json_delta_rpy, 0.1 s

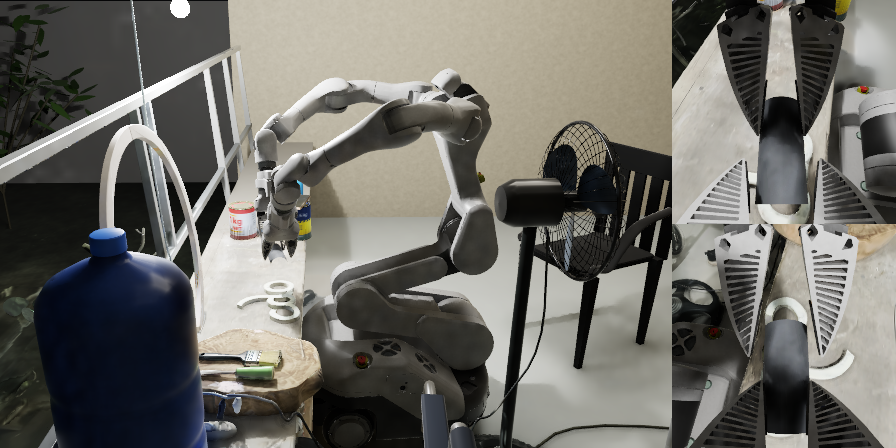R 552 78 162, -5 42 -91, 99 13 0, 42. L 544 134 159, 7 -55 -83, -99 -13 0, 68. Camera 558 1842 877, -11 -93 -34, -99 11 0

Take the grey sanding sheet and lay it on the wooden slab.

{"right": {"grip": 0.31}, "left": {"position": {"x": 0.1, "y": -0.7, "z": -1.2}, "grip": 0.58}}
